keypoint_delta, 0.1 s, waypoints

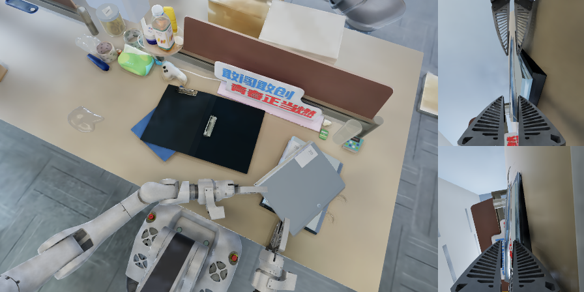R 240 899 46, 39 0 92, -18 98 8, 21. L 161 871 157, 98 17 6, -17 98 8, 28. Base. Camera 949, 0 93 36, 100 0 0

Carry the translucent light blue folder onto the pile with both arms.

R500499500502497500500506500 L500500500499504502500495502 B500500500
